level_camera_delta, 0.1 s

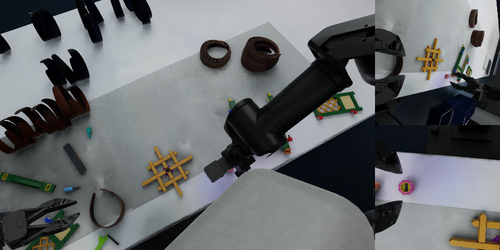R 161 822 175, 0 100 1, -55 -1 83, 49. L -336 713 21, 83 41 37, 49 -23 -84, 34. Camera 872, 0 93 38, 100 0 0

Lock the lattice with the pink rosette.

R500507500499503500501 L500500500500500500501
